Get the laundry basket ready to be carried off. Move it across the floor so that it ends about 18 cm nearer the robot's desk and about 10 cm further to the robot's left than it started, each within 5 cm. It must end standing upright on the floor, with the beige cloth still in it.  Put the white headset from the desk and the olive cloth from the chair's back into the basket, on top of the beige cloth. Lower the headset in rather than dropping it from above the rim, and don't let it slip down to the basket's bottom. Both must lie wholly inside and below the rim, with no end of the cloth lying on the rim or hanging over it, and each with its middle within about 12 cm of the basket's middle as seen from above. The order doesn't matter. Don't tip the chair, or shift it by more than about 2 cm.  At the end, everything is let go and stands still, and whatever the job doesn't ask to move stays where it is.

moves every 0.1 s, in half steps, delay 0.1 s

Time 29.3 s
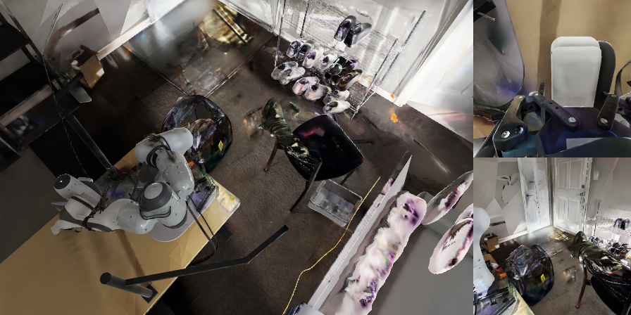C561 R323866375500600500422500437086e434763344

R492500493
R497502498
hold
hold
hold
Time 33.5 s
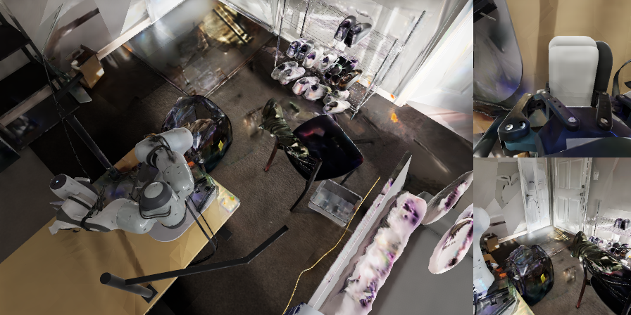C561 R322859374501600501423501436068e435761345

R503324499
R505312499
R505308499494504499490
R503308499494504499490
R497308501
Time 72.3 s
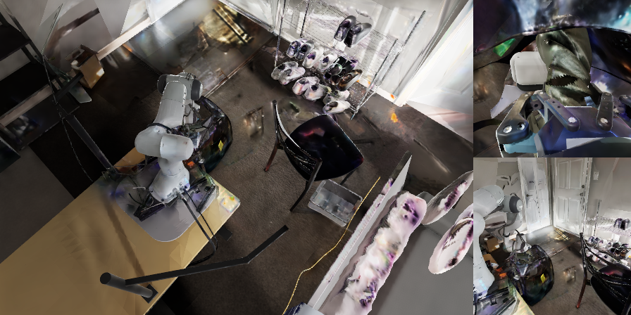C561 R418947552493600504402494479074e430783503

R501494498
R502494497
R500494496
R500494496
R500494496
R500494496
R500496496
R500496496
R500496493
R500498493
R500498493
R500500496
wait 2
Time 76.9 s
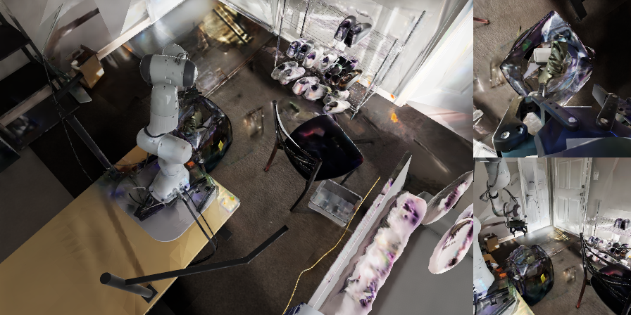C561 R422868548494600503402495480087e432718467

R501488510
R503488511
R502490508
R500494507
R500496504
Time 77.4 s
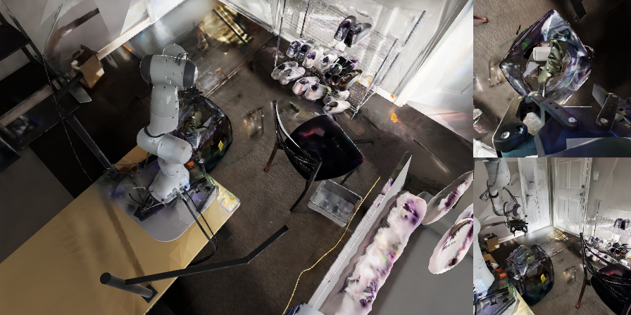C561 R422867549493600504402494479087e433718466

R498500503
hold
hold
hold
hold
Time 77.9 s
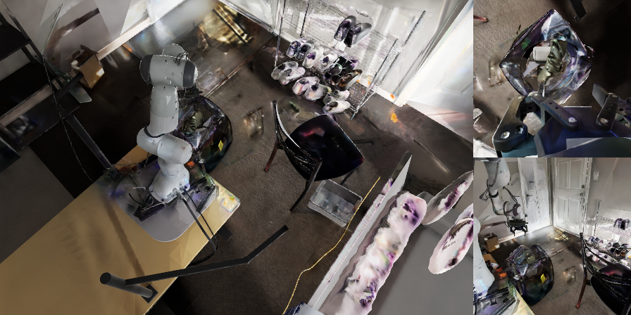C561 R422866549493600504402494479087e432717466

hold
hold
hold
hold
hold
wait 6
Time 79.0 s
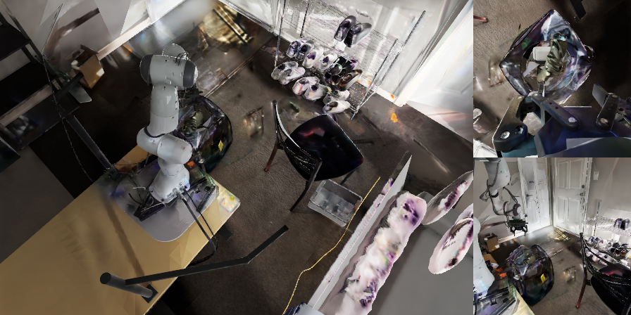C561 R422866549492600504402493479087e433718466

hold
hold
hold
hold
hold
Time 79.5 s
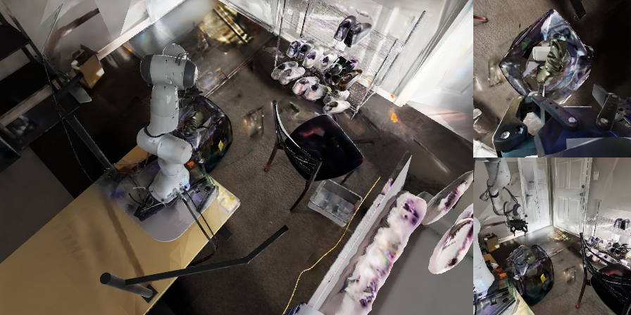C561 R422867549492600504402493479087e433718466

hold
hold
hold
hold
hold
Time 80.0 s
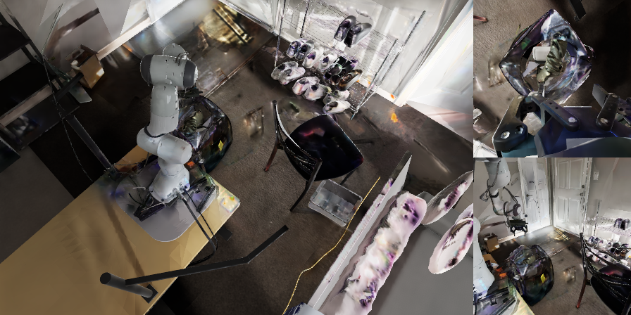C561 R422867549492600504402493479087e433718466

hold
hold
hold
hold
hold
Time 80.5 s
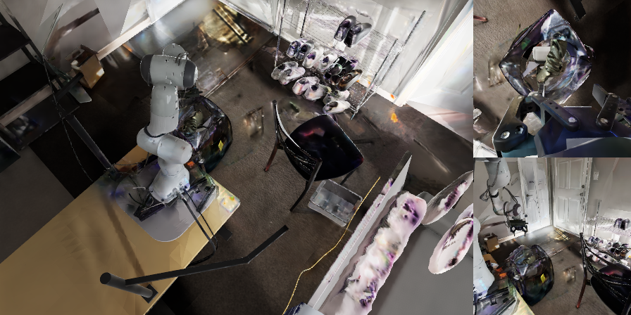C561 R422867549492600504402493479087e433718466

done
